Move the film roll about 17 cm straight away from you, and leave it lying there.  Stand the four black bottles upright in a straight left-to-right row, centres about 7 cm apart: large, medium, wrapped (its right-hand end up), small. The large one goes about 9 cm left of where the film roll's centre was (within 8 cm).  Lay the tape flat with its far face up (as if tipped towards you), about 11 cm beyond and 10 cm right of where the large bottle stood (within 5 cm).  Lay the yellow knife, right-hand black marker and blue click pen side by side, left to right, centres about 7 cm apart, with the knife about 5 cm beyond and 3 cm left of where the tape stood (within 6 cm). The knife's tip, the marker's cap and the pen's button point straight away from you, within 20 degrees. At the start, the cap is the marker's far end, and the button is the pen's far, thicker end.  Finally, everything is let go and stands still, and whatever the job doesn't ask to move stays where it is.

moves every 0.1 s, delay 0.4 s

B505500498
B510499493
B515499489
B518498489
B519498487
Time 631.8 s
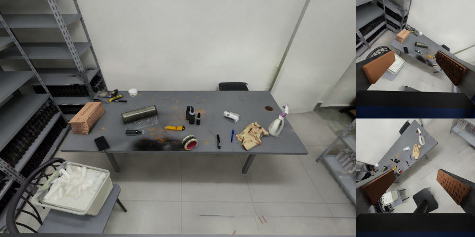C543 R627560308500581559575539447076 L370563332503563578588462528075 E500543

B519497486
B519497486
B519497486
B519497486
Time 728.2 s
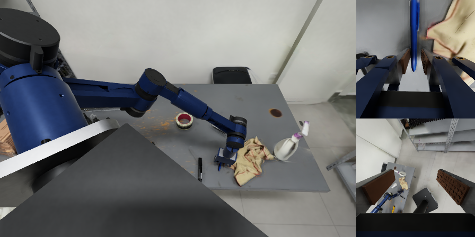C552 R646528212537581546525539411076 L556717344506598518595500467015 E540551

L499500500500500500495
hold
L500494500
L500488500
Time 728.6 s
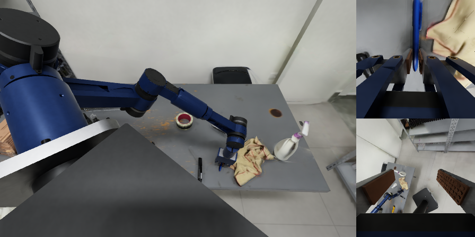C552 R646528212537581546525539411076 L556717344506598518595500467012 E540551

L501486500
L501486501
L500486501
L500486501
L501490501
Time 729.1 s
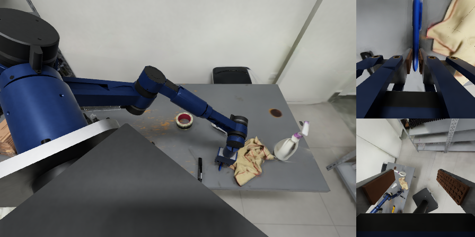C552 R646528212537581546525539411076 L555713343506598518594501467012 E540551

L501490501
L500487500
L501486500
L501486501
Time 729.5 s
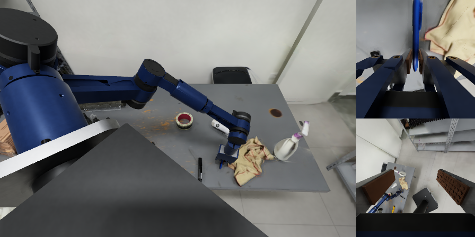C552 R646528212537581546525539411076 L555708344506598518594501467012 E540551

L500485501
L500486501
L501491501
L501490501
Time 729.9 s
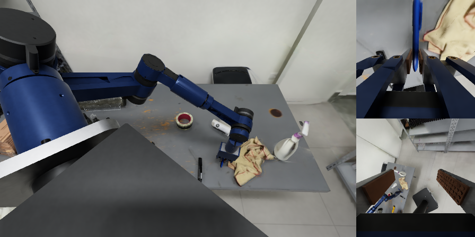C552 R646528212537581546525539411076 L556703343506598518594501467012 E540551

L500487500
L500486500
L501486501
L501485501
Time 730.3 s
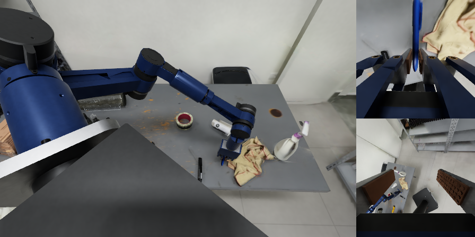C552 R646528212537581546525539411076 L555698343506598518594501467012 E540551

L500485501
L501490501
L501497500
hold
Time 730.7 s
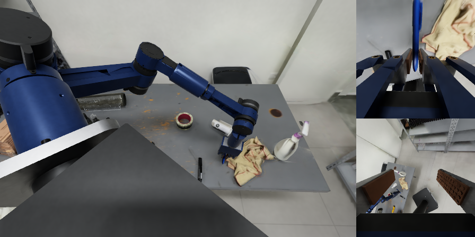C552 R646528212537581546525539411076 L556692343506598518594501467012 E540551

hold
hold
L491505500501499501490
L469519498501497502490
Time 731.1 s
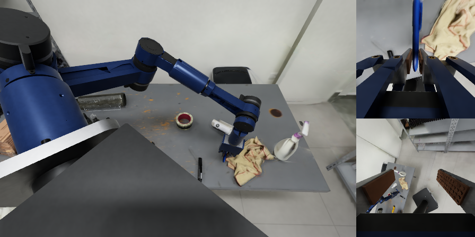C552 R646528212537581546525539411076 L556689344506598518595500467012 E540551

L442533494501495502490
L422539489501493502490
L415537482501492502490
L417530475500492500490
L427520472498493498490
L443510475497494498490
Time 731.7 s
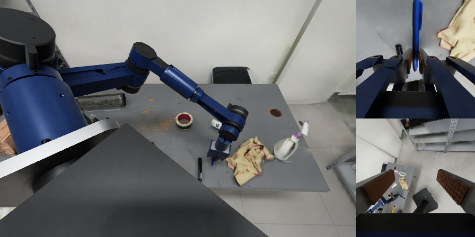C552 R646528212537581546525539411076 L534701341502598521597503475012 E540551

L465504483498496499490
L486502494
L498501499
hold
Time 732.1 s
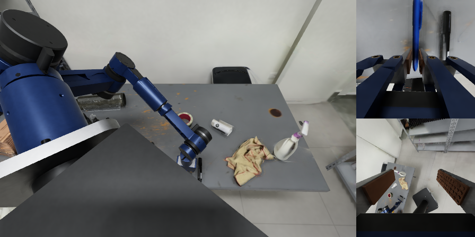C552 R646528212537581546525539411076 L503710331502598520599500487012 E540551

hold
hold
L500505500
L500510500
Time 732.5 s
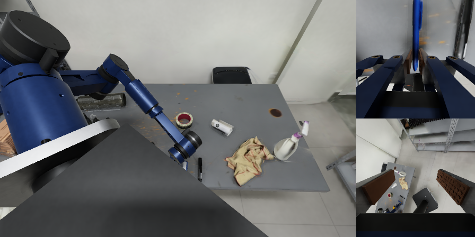C552 R646528212537581546525539411076 L500711329502598519599500488012 E540551

L499510500
L499507500
L499505500
L500504500
L500503500
L500502500500500500519
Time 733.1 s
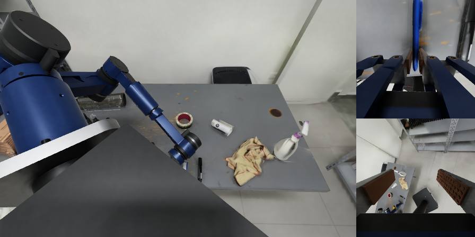C552 R646528212537581546525539411076 L500714330502598519599500488012 E540551

L500500500500500500520
L500500500500500500516
hold
hold
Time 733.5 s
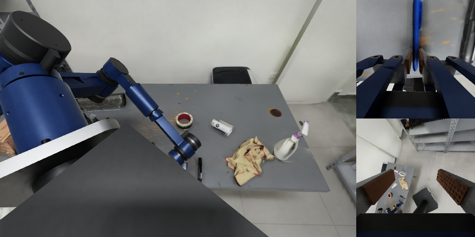C552 R646528212537581546525539411076 L500716330502598519599500488014 E540551

hold
hold
L500494500
L500488500
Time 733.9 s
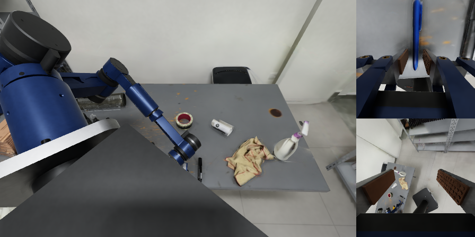C552 R646528212537581546525539411076 L500716330502598519599500488029 E540551

L501486499
L500486501
L500491500
L501492500500500500516
L501489500500500500516
L501493501501500500511
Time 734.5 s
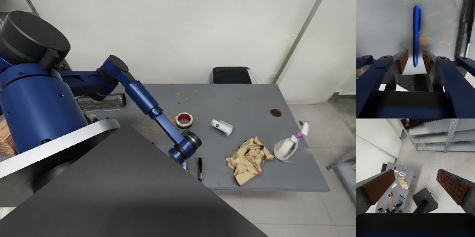C552 R646528212537581546525539411076 L500711329502598519599500488029 E540551

hold
hold
hold
hold
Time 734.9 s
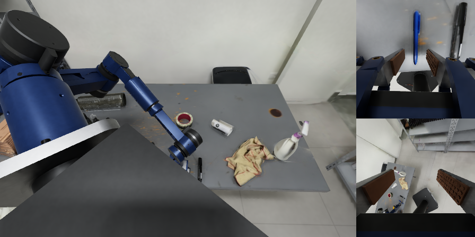C552 R646528212537581546525539411076 L500707329502598520599501488044 E540551

L507501502
L525503507
L545503511500501500500
L556499511
L554495508
L538495504
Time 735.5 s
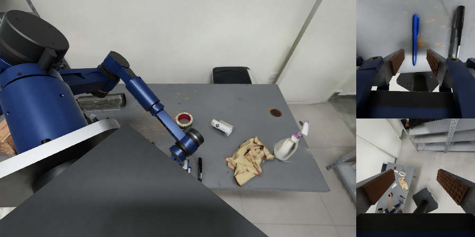C552 R646528212537581546525539411076 L504708331501598520599501488044 E540551

L516497501
L503499500
hold
hold
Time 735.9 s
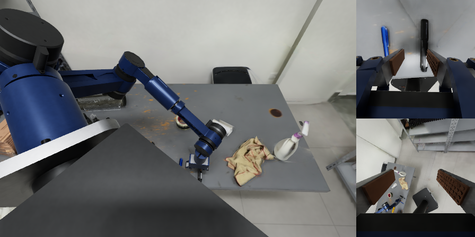C552 R646528212537581546525539411076 L525707334502598520599501487044 E540551

hold
L501506501499500500495
L502512501499500500495
L501513502500499500500
L501513501
L501512501500499500500
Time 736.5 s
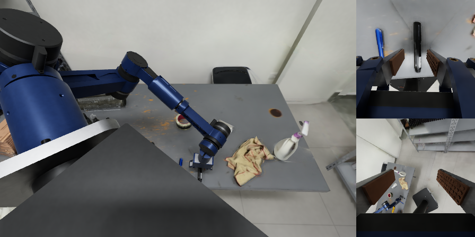C552 R646528212537581546525539411076 L526708335502598519599500487044 E540551

L501510501
L501508501
L500506500
L500505500
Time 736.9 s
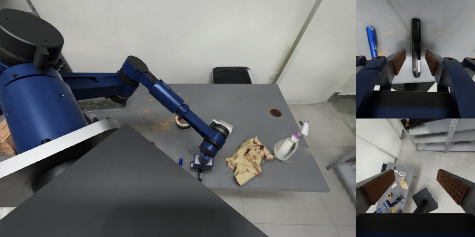C552 R646528212537581546525539411076 L527713335502598519599500488040 E540551

L500503500500499500461
L500501500500499500461
L500500500500500500474
L500500500500500500482
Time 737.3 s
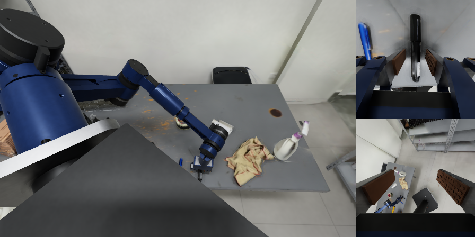C552 R646528212537581546525539411076 L527716336502598519599500489040 E540551

L500500500500500500482
L500500500500500500482
L500494500
L500488500
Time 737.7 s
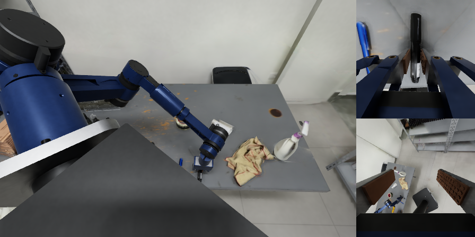C552 R646528212537581546525539411076 L527717336502598519599500489019 E540551

L500486500
L500486500
L501486501
L500490501
L500496501
hold
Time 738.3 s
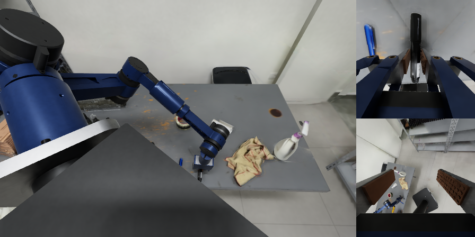C552 R646528212537581546525539411076 L527712335502598519599500489019 E540551

hold
hold
L494500501
L477502504
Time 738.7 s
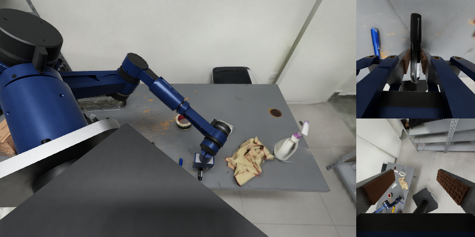C552 R646528212537581546525539411076 L527709335502598519599500489019 E540551

L456504508
L441503508501501501490
L433500506
L434495502
L440491499
L453490497
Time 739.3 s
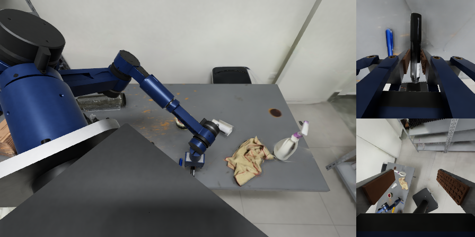C552 R646528212537581546525539411076 L511710338502598520599500488020 E540551

L472493498
L489498500
L497500501
hold
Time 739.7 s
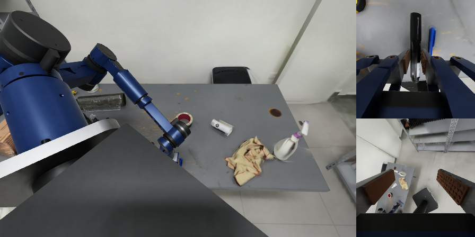C552 R646528212537581546525539411076 L486706337502598520599501488020 E540551

hold
hold
L500506500499500499490
L500512500
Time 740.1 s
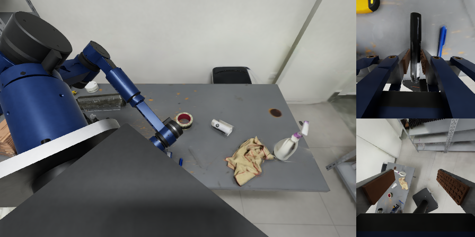C552 R646528212537581546525539411076 L483706338501598520599501488020 E540551

L499513500
L500513500
L500513500
L500512500
L499507499
L499504499
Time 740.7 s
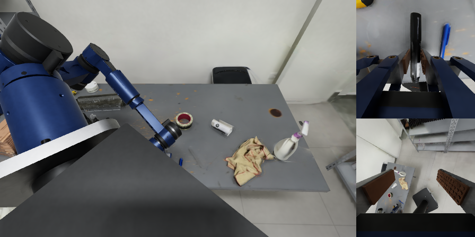C552 R646528212537581546525539411076 L483711338502598519599500488020 E540551

L500505500
L500504500
L500503500
L500501500500500500516
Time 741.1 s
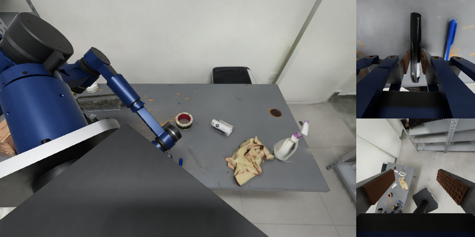C552 R646528212537581546525539411076 L483715338502598519599500488020 E540551

L500500500500500500516
L500500499500500500514
hold
hold
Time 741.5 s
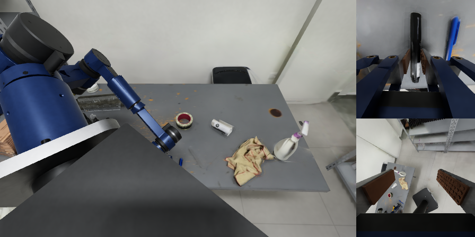C552 R646528212537581546525539411076 L483716338502598519599500488020 E540551

hold
hold
L500494500
L500488501
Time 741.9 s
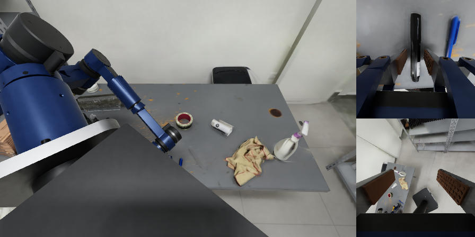C552 R646528212537581546525539411076 L483716338502598519599500488034 E540551

L501486500
L500486500
L500492500
L501492501500500500527
L500489501500500500527
L501493501500500500518
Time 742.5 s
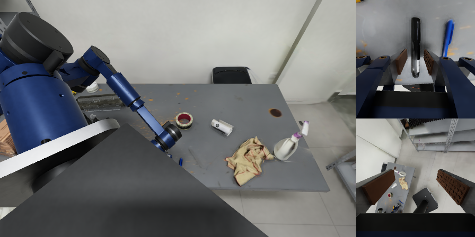C552 R646528212537581546525539411076 L483711337502598519599500488034 E540551

hold
hold
hold
hold
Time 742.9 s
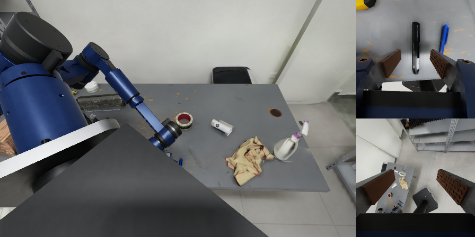C552 R646528212537581546525539411076 L483708337502598519599500488060 E540551

L495502501499497500500
L483506506496488501500
L468509512494476502500
L457509519493465502500
L451508524493457502500
L451504531494452501500
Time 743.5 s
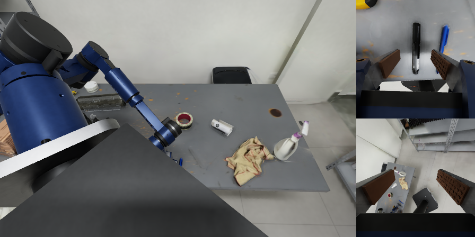C552 R646528212537581546525539411076 L481709338501599516600500496060 E540551

L455500537496449500500
L459495543499449499500
L465491545502453498500
L472490545503460497500
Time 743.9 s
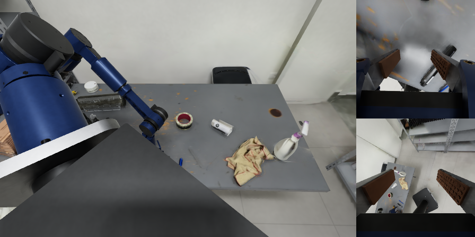C552 R646528212537581546525539411076 L462712346494600501582504557060 E540551

L480491537503469497500
L486493524502482499500
L494497510501494500500
L499500502
